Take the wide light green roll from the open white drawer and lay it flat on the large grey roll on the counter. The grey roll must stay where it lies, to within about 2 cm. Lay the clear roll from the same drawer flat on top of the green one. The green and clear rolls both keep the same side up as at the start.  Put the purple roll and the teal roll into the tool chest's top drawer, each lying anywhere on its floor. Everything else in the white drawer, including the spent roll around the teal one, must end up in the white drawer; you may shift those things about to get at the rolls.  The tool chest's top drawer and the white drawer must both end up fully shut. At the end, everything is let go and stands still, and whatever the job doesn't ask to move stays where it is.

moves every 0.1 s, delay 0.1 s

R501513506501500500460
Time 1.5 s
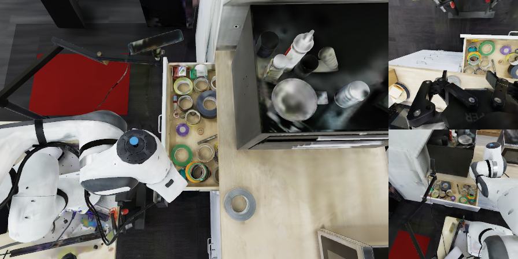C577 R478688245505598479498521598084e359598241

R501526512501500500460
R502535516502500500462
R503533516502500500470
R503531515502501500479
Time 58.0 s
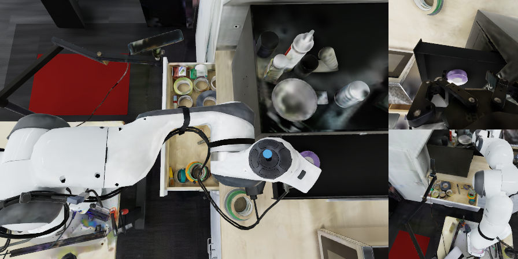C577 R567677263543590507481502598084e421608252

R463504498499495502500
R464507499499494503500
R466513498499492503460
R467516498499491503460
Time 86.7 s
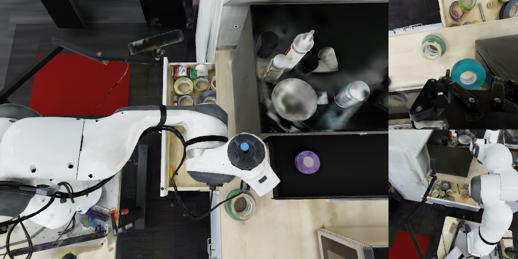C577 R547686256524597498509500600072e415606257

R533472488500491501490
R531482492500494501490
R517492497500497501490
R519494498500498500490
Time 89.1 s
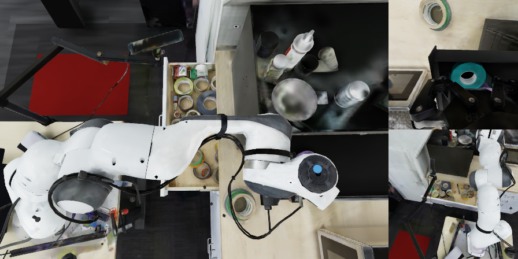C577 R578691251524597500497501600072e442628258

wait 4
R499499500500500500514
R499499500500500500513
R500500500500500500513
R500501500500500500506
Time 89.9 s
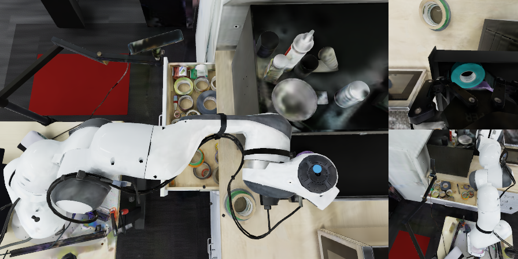C577 R577690251524597500497501600084e442627258

hold
hold
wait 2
R500481500
R500462500
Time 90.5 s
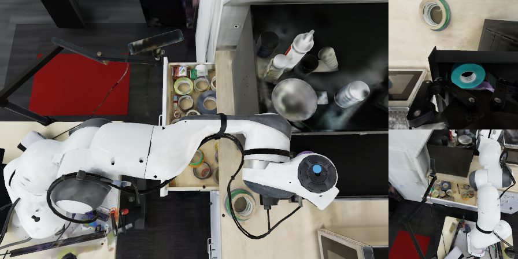C577 R578689251524597500497501600084e441627257

R499461492502493498460
R501475484504487494460
R503494479506485491460
R501497482507484491460
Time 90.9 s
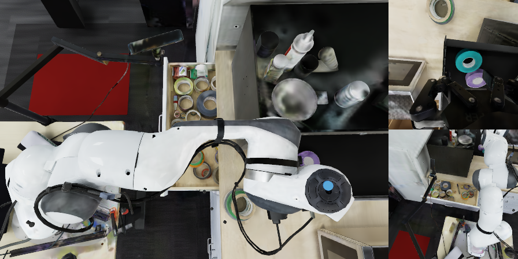C577 R578677245531595508481497598063e439622252

R500497483507483491460
R502497480506483491460
R502497481506483491460
R502496484506484491463
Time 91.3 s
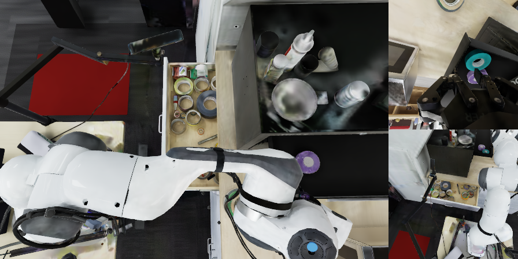C577 R579675238538589525457493590029e436618244

R502496483507484491472
R501496483506483491480
R501501484506483491489
R502505487506483491500
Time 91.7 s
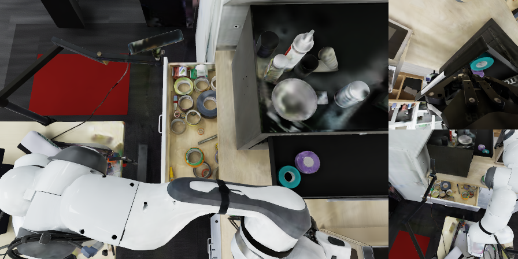C577 R579674230542581542436494576000e437618237

R502516492507483491500
R502521493507483491500
R502521497506485492500
R502517500504489494500
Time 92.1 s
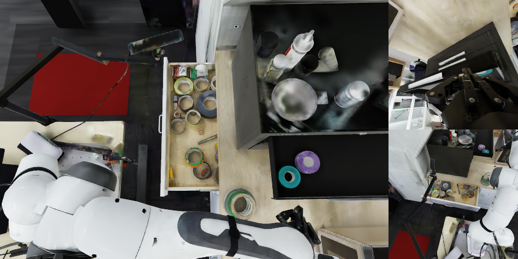C577 R579682227539571559419497558000e441622230

R501512502503491495500
R500509501502493496500
R500504503502496498500
R501501506
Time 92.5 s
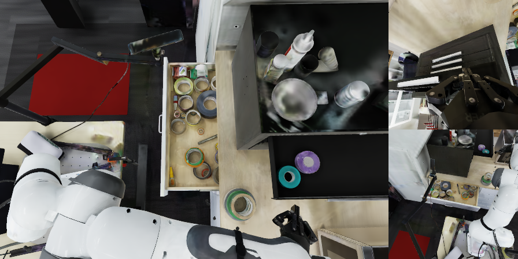C577 R579687227537567564413500550000e443626227

R501500510
R500501507500500499500
R499501507
R499500507501499499500
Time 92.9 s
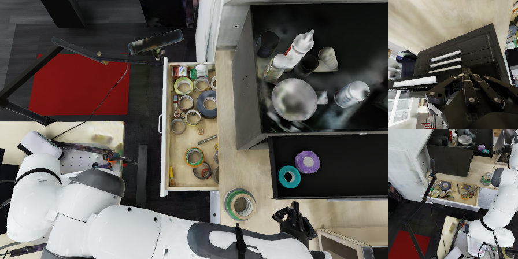C577 R579687231537567565413500549000e443626227

R500500504
hold
hold
hold
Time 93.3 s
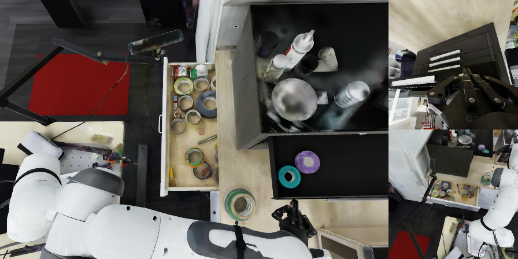C577 R579687232537566565413500549000e443625228

hold
R500500506
R500500511
R500500524
R500500534
R499500540
R499500540
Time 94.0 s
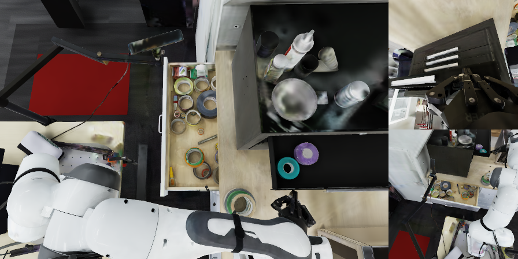C577 R579687243536566566412500548000e442623231

R499500537
R499500536
R499500537
R498500538
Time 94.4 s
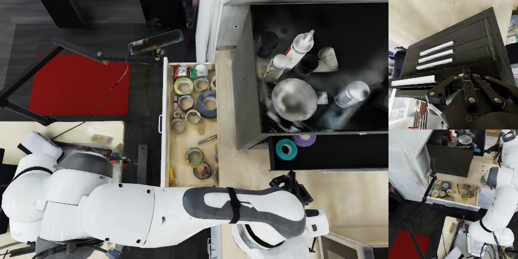C577 R579687258537566566412500548000e440621237

R498500538
R499500534
R499500522
R499500517
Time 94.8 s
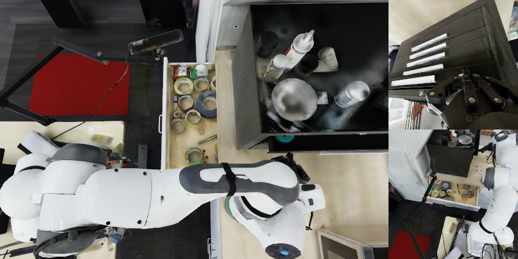C577 R579687271537566566412500548000e439620241

R499500515
R499500519
R499500519
R499500513
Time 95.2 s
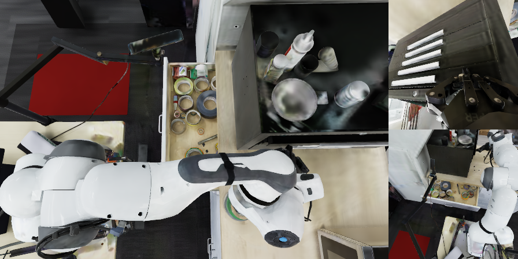C577 R579687277537566566412500548000e438620242

R499500507
R499500507
R499500509
R499500511
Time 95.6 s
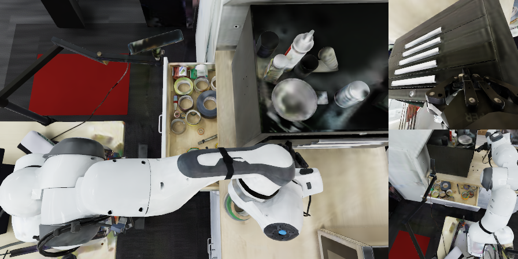C577 R579687279537566566413500548000e438620243

R499500510
R499500507
R499500504
R499500503
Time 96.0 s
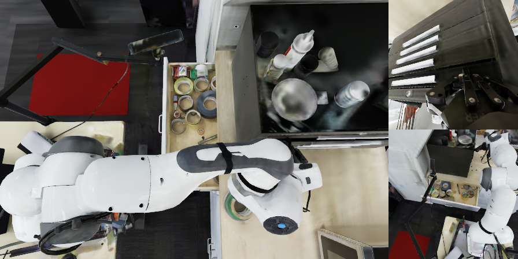C577 R579687282537566566413501548000e438620244

R499500503
R499500503
R499500503
R499500503
R499500503
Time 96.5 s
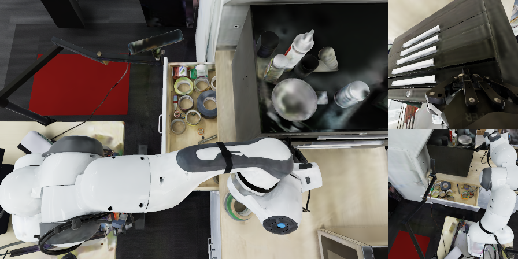C577 R579687282537566565413501549000e437619244

R499500503
R499500503
R499500503
R499500503
R499500503
R499500503
R493500490
R488501477
R478507473499502502500
R473513480498504504500
R470519497497506504500
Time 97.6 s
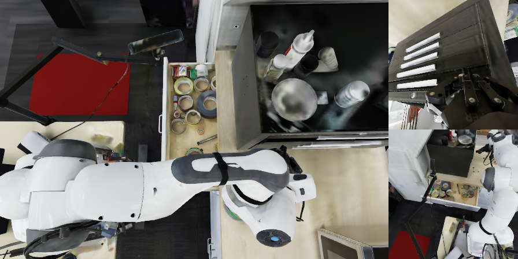C577 R571690274536568564414498551000e433615242

R471520502496507504500
R470521501496507504500
R470520500496507505500
R470520500497507505500
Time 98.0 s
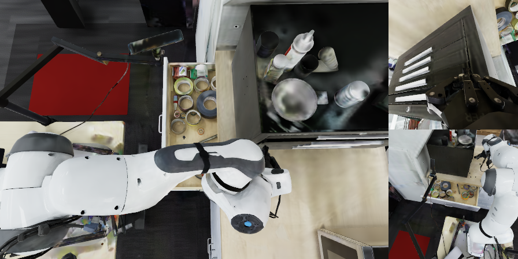C577 R559699276537573557419495559000e425609244

R471520501497507504500
R471520501497507504500
R471519501497507504500
R471519501496507504500
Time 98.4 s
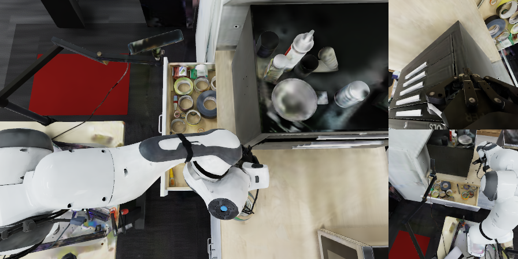C577 R548706278537577552425492566000e419605245

R471520500496508505500
R470520502496507505500
R471519501497507504500
R471519501497507504500
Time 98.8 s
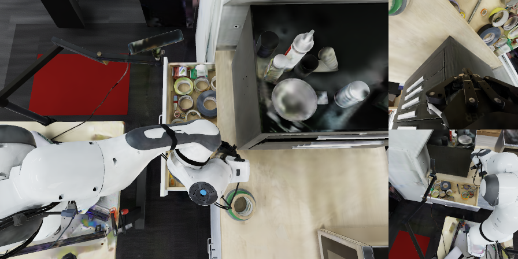C577 R534715280536582543434490574000e413602246

R471520501497507505500
R471519502497507505500
R472519501496507504500
R471519501496507504500
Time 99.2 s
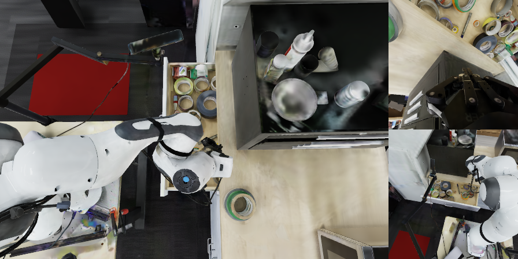C577 R522724281534587536442489581000e410601247

R471519502497507505500
R472519501497507505500
R472519501497507504500
R471519502497507504500
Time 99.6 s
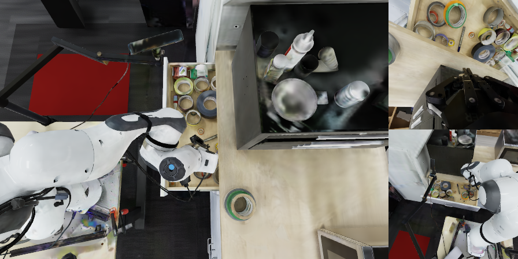C577 R510732283531590529451489586000e407600248

R471519502497507504500
R472518502497507504500
R472519502496507505500
R472520503496506505500
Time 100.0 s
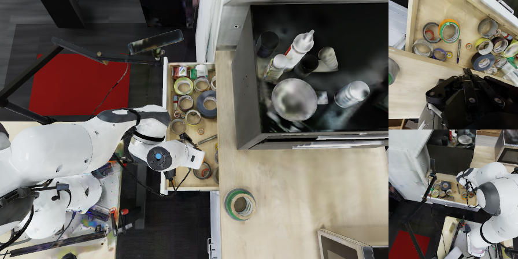C577 R497740285527593523460489591000e406600250

R473520501497507504500
R473520501497507504500
R472520503497507504500
R472520503496507505500
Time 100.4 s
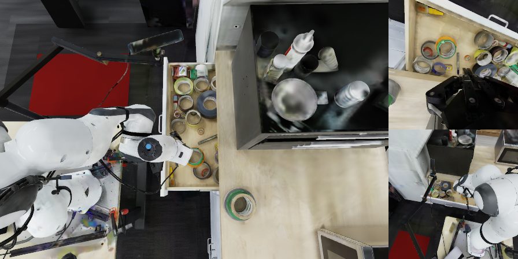C577 R485749287523596517470491595000e406601254

R473520501496507504500
R473520502497507504500
R472520502497507504500
R473520502497507505500
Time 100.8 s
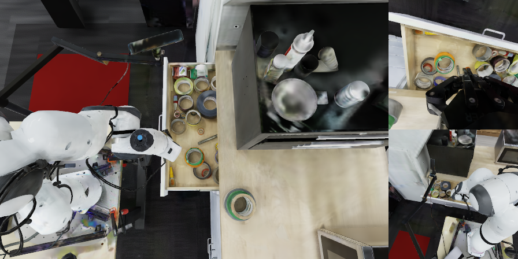C577 R473757288517598510480493598000e406603259

R473520503497507504500
R473520503497507504500
R473520502497507504500
R474521504497506504500
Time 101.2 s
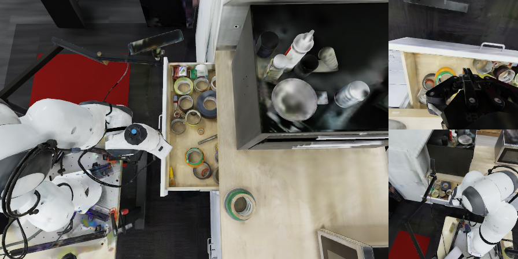C577 R460766290511599504490497599000e408606266

R476523503497506504500
R481528502498506503500
R484530503498505503500
R491534500499503502500
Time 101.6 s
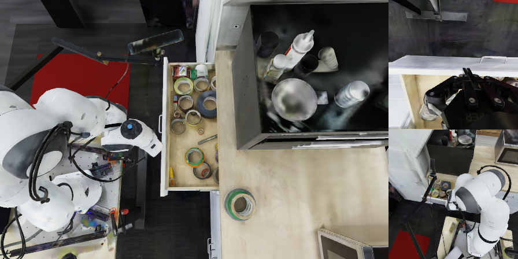C577 R450776291506600500498500600000e413612273

R495532501499502501500
R499521501
R504516500
R505514502
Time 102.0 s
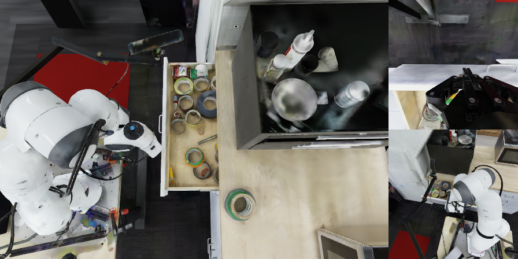C577 R449786292505600499499501600000e423621278

R506518498
R506516498
R504508500
R505504500
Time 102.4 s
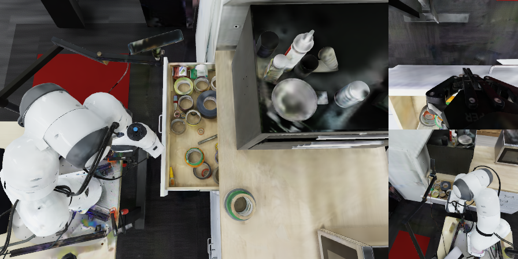C577 R450792292505600499499501600000e428625278

R508502499
R510502499
R509502498
R509502498
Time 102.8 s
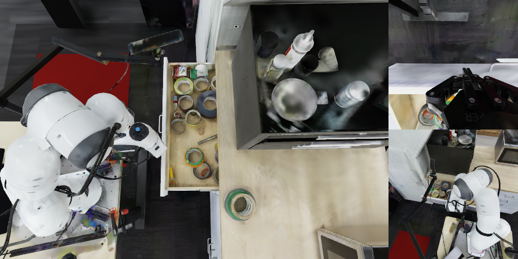C577 R453792292505600500500500600000e428626278

R507502498
R504502499
R501501499
R501501499
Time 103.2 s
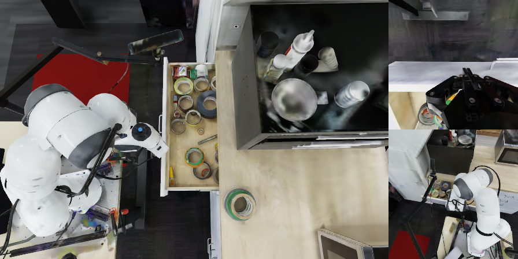C577 R454792292505600499499501600000e429626278

R502501498
R502501498
R502501499
hold
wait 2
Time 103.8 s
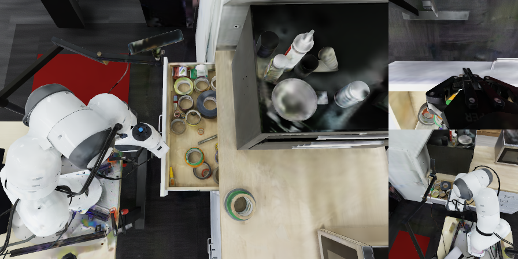C577 R455793291505600499500501600000e429626278

hold
R505500500
R510500500
R520500500500500498500
R531499500500500494500
R542499500501500491500
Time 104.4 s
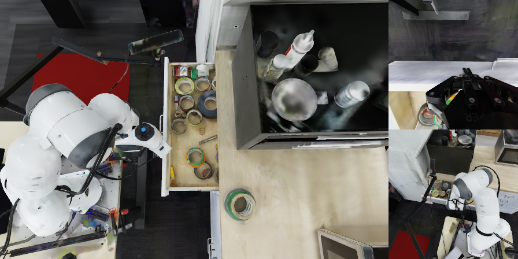C577 R459793291506600499499501600000e430627279

R545499500501500489500
R543499500500500490500
R540499500500500490500
R539500501500500491500
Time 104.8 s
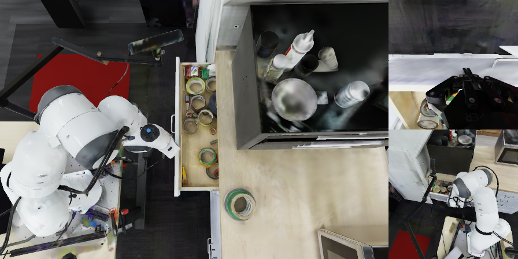C577 R476793291519598499499501600000e433631279

R540500501500500490500
R541500501500501490500
R542500501500500490500
R541500500500500490500
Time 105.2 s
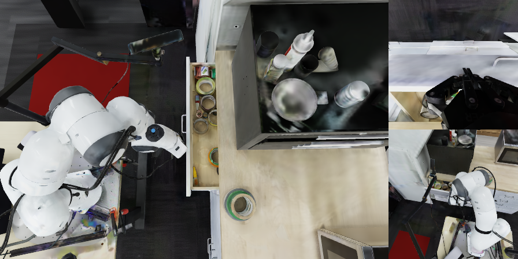C577 R491793291532595499500501600000e436637281

R540500500500500491500
R540499500501500490500
R541499500501500490500
R541499500501501490500e507519504
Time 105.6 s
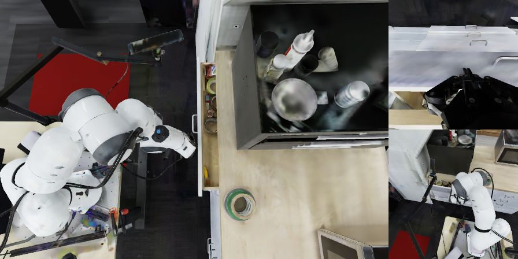C577 R506793291544590500499501600000e439643282

R539499500500501491500e504519507
R525499500500500494500
R520499500
R518499500
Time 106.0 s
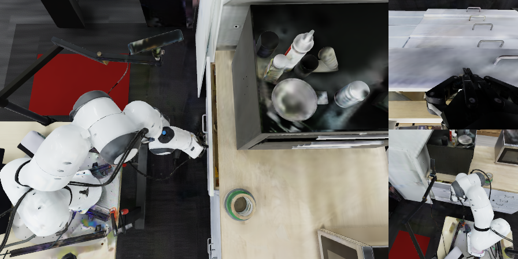C577 R517793291551586500500500600000e441649283

R520500500500500499500e501505502
R521498500e500507503
R513499500
R508499500
